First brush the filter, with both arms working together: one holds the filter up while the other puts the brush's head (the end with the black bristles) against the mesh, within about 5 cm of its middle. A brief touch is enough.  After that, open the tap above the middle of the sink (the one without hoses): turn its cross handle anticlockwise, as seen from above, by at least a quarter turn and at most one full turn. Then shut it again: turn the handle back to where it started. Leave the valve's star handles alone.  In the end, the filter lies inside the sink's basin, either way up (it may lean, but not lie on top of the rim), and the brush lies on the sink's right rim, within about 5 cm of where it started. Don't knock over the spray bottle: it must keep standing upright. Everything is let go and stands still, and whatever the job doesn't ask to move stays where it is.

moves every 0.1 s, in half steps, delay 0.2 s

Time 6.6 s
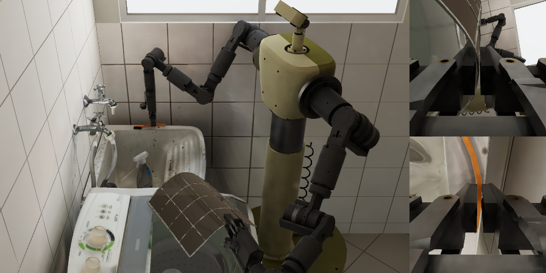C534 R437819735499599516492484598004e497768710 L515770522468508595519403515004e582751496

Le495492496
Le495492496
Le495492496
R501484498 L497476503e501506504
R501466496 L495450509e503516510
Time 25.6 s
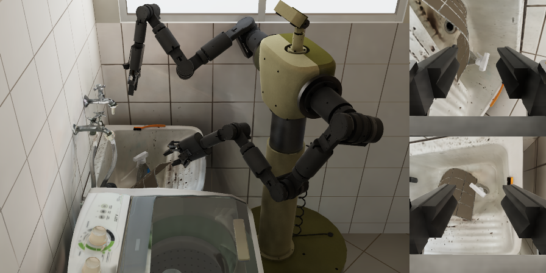C534 R419762709481597486508516598048e479728700 L462802642434564539440423524041e564777563

R467418439481508510506
R467418439485508512508
R467420439486506510506
R463424438489504507508e498444506
R459426436492504505506e497442514
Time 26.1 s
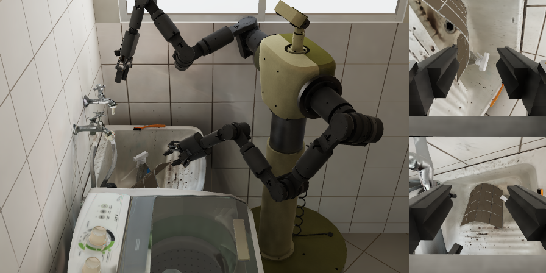C534 R409738691469591472515534593057e479709695 L462802642434564539440423523041e564777563

R458430434497500503507
R456430433499498502505
R476460461
R495486492
hold
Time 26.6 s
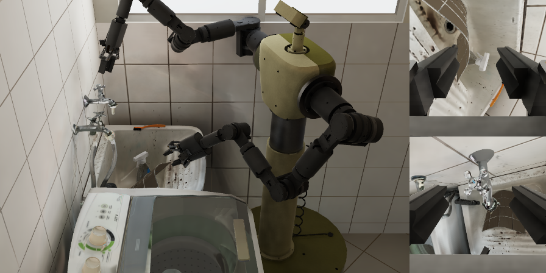C534 R399722674466589468516539591064e480692698 L462802642434564539440423523041e564777563

hold
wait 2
R497512497
R494522494
R494526494
R494526494
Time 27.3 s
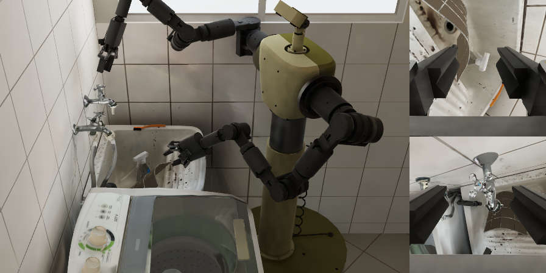C534 R398721673466588467516540590064e480691698 L462802642434564539440423523041e564777563

R494526494
R496522494
R496520494
R498512495e494518506
R497510497e492516510
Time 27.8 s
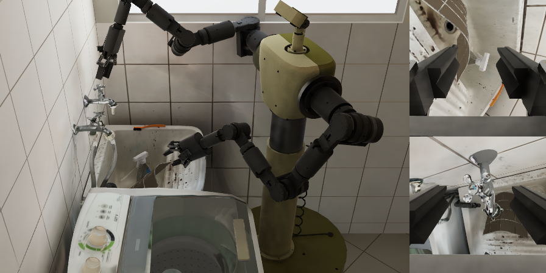C534 R396727672466588468516539591064e480696697 L462802642434564539440423523041e564777563

R495514496
R495514496
R496512494
R496510494
R497510497
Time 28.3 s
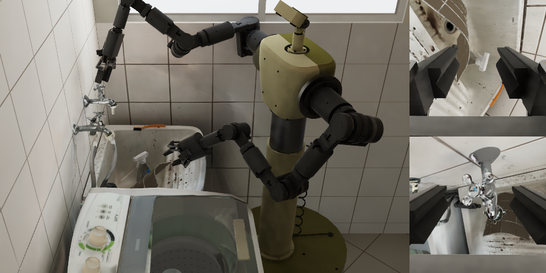C534 R395731670466588467515540591064e479699697 L462802642434564539440423523041e564777563

R497508497
R497508497
R497508497e492512510
R499506497e492512510
R498506499
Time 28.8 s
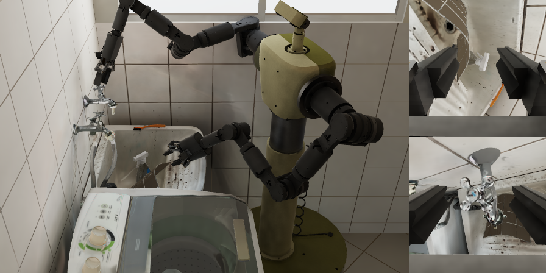C534 R394733669465588467515540590064e479700697 L462802642434564539440423523041e564777563

R498506499
R499506497
R499504497
R499504497
R496504499
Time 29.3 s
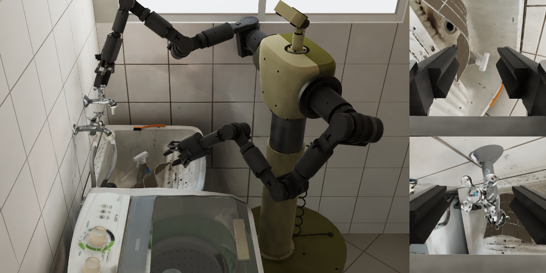C534 R394734669466588467515540590064e478702698 L462802642434564539440423523041e564777563

R498504499
R498504499
R499504497e495508509
R499504497e494510511
R498506499
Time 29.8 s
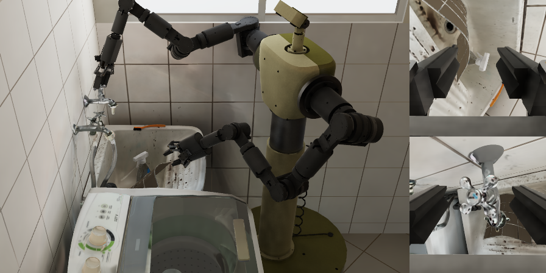C534 R393735668465588467515540590064e478703698 L462802642434564539440423524041e564777563

R498504499
R498504499
hold
hold
hold
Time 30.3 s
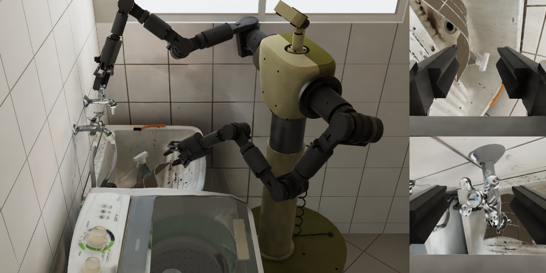C534 R393736668466588467515540591064e477704699 L462802642434564539440423524041e564777563

hold
R498498499500500500495
R496498499500500500495
R496498499500500500495
R498498499500500500494
R500500500500500500494
R500500500500500500494
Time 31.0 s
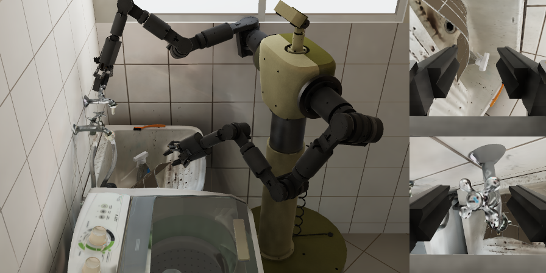C534 R393737668466588467515539591059e477704700 L462802642434564539440423524041e564777563

R500500500500500500494
R500500500500500500494
R500500500500500500494
R500500500500500500494
R500500500500500500495
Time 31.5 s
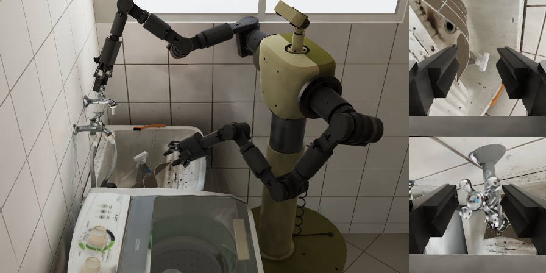C534 R393737668466588467515539591047e477704700 L462802642434564539440423524041e564777563

R500500500500500500494
R500500500500500500494
R500500500500500500495
R500500500500500500494
R500500500500502500495
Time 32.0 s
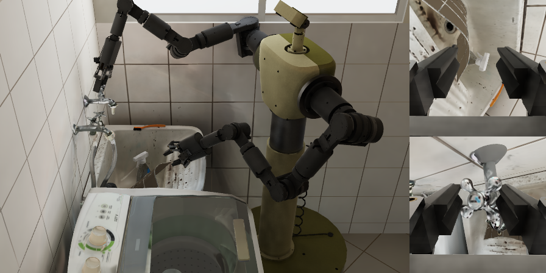C534 R393737667466588467515540591037e477704700 L462802642434564539440423524041e564777563

R500500500500502500495
R500500500514464514507
R499500502528428527500
R500500500532418529500
R500500500532418529500
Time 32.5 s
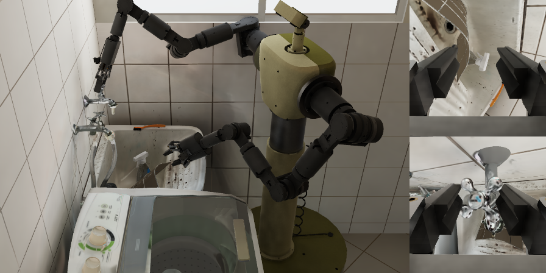C534 R393737667466588467495533594037e476705701 L462802642434564539440423524041e564777563

R499500502531418531507
R500500500531418531500
R500500500531418531500
R500500500531418531500
R500500500530420530500
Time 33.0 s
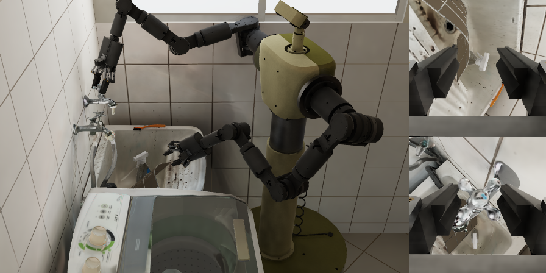C534 R393737667466588467423494564039e474706706 L462802642434564539440423524041e564777563

R500500500530418530500
R499500502531418531500
R499498502531420531500
R500498500517458517507
R500500500503494503500
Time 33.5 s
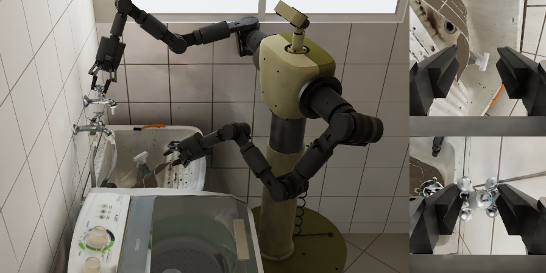C534 R393737667466588467410459484036e471708712 L462802642434564539440423524041e564777563

hold
hold
R500500500486538486500
R500500500470576470500
R500500500467586467500
R501500498467586469500
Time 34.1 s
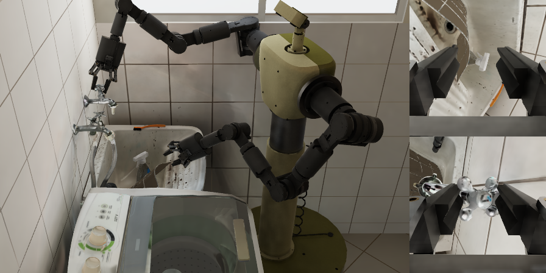C534 R393737667466588467408462493036e471707712 L462802642434564539440423524041e564777563

R501502498467586469500
R500502500467588467507
R500500500467586467500
R501500498467586469500
R501500498469586469500
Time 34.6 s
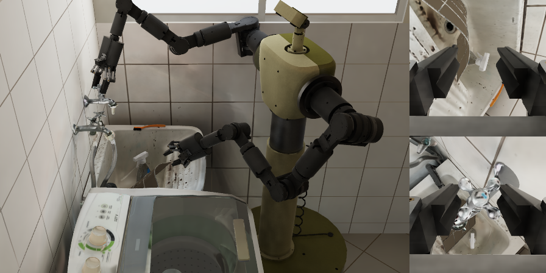C534 R393737667467588467432502574040e474706706 L462802642434564539440423524041e564777563

R501500498469584469500
R501500498469584469500
R500502500467584469500
R502500501483546483500
R501500498496514494500
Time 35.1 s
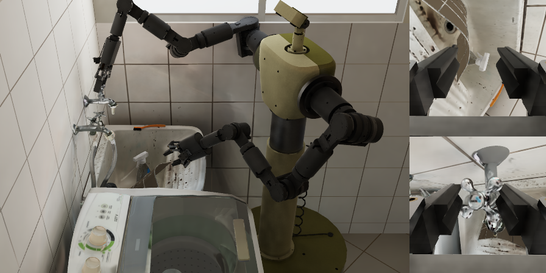C534 R392737667466588467514539591038e477704700 L462802642434564539440423524041e564777563

R500502500499506497500
hold
hold
R502500501499504497519
R502500501498504499519
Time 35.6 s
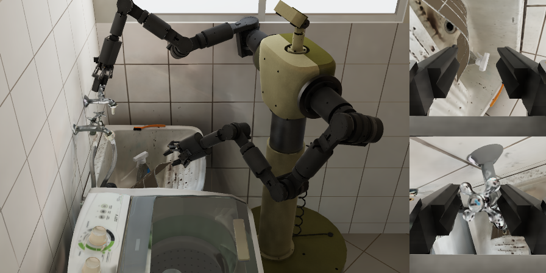C534 R392737668466588467525542587040e477703699 L462802642434564539440423524041e564777563

R500500500499498502514
hold
hold
hold
hold
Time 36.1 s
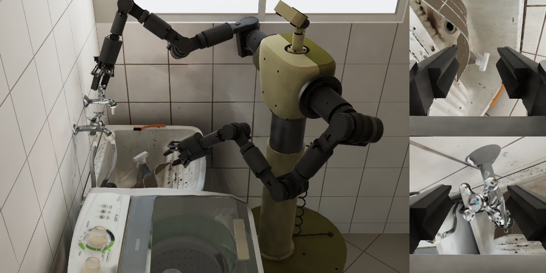C534 R392736668465588467529543585056e477703699 L462802642434564539440423524041e564777563

R513462516
R530422530
R535408532
R533408533
R517448519
R502484505
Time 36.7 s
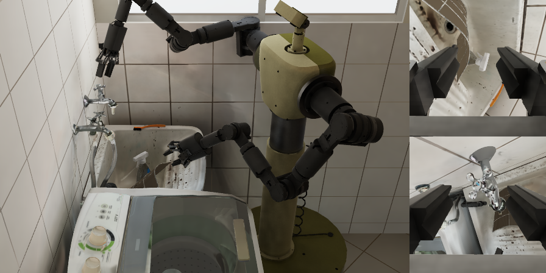C534 R399722673466588467529544585056e477696701 L462802642434564539440423524041e564777563

hold
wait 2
L499470502
L498440506
L495418507
L495408509
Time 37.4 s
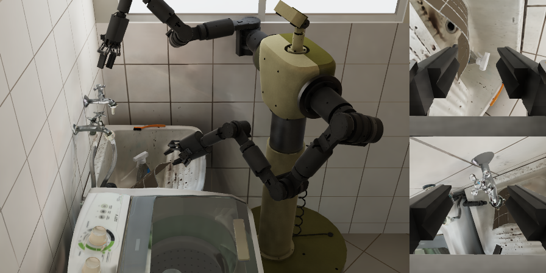C534 R400716675465588467529544585056e478692702 L462799642434565539439424524041e562776564

L495406509
L495408509
L498448506
L499488502e488488493
Le493494491
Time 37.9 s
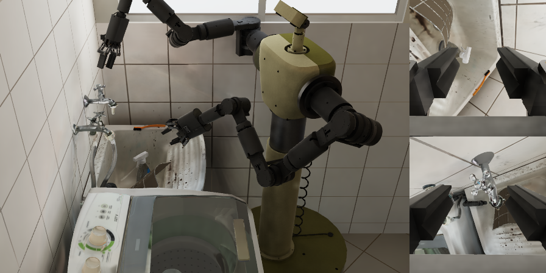C534 R400716675465588467529544585056e478692702 L461777644434564539440424524041e553766569

hold
hold
hold
hold
hold
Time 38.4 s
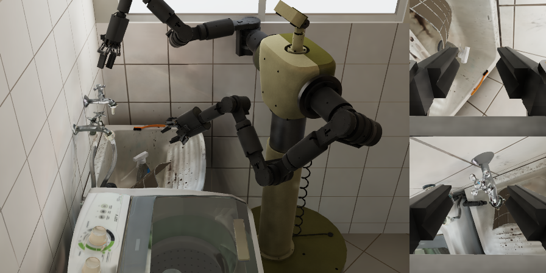C534 R400716675465588467529544585056e478692702 L461775644434564539439424523041e551765568

hold
hold
hold
hold
hold
